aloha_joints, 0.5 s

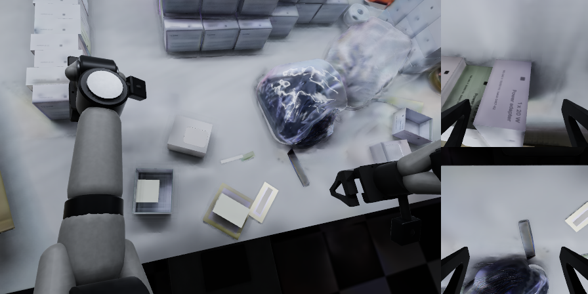R joints -4 73 -7 -141 -24 -51 -91, 301 -179 139, -1 1 -100, 0 100 1, 89. L joints -34 22 -17 -63 -74 7 -78, 597 359 67, 13 35 -93, -99 3 -13, 89. Camera 295 210 608, 27 -24 -93, -18 -96 19
[-0.587, 0.392, -0.297, -1.105, -1.292, 0.127, -1.366, 0.98, -0.064, 1.273, -0.130, -2.469, -0.424, -0.894, -1.596, 0.99]

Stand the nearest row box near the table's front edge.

[-0.610, 0.364, -0.301, -1.037, -1.299, 0.120, -1.328, 0.54, -0.056, 1.274, -0.127, -2.472, -0.431, -0.894, -1.592, 0.99]
